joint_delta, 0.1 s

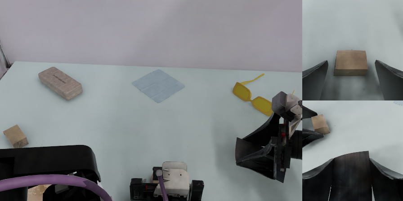R joints -6 95 42 5 -69 -46, 337 -190 96, 33 90 -27, 94 -34 -1, 61. L joints -71 125 45 58 -70 -20, 281 -15 34, 99 2 -12, 2 -100 1, 86. Camera -34 7 565, 75 3 -67, 5 -100 1

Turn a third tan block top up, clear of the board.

R500500500500500500482 L500492504517499507501
